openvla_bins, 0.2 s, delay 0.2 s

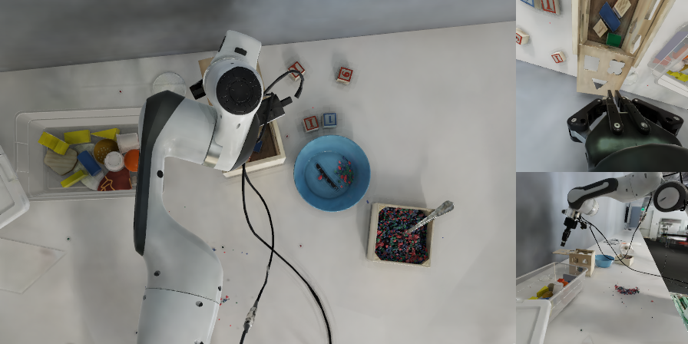R -81 -199 1134, -15 -24 96, -89 45 -3, 12. Camera 1301, 0 -7 -100

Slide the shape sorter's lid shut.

121 114 136 134 126 138 18
